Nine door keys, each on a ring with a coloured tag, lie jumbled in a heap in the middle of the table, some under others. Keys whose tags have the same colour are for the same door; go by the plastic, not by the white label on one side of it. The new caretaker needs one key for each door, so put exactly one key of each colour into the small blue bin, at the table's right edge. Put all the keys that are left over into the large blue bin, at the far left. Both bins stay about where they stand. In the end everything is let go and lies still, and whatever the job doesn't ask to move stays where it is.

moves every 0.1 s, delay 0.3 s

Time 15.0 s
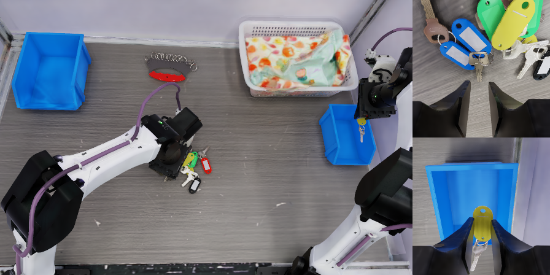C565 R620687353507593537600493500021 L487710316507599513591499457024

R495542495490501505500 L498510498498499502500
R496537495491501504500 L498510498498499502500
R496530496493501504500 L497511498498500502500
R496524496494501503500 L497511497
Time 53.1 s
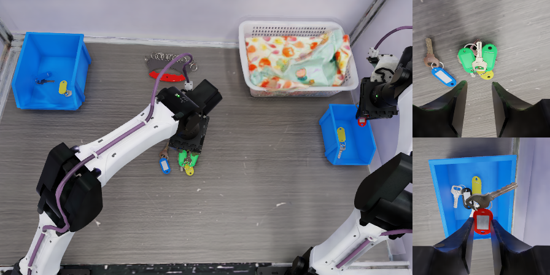C565 R620680352510591540600491496021 L501699330510597520597494477033

L498513496497498504500
L498513496497498504500
L498512496497498504500
L498512496497498504500
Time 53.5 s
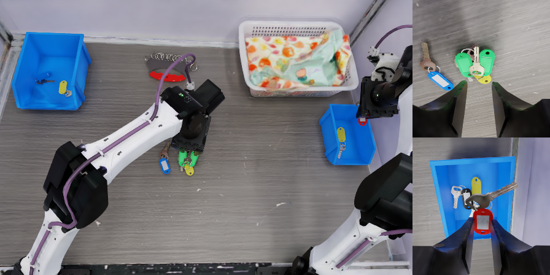C565 R620679352510591541600491497021 L502700331510597520597494478033

L498512496497498504500
L498511495497499504500
L498507496498499503500
L499502498
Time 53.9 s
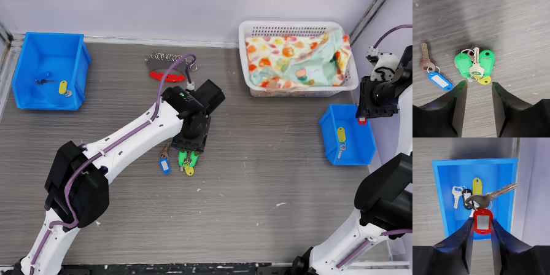C565 R619679352509591541600491499021 L502700331509598519598495478033

L499498501
L500497502
L500497502
R501498501 L500498501
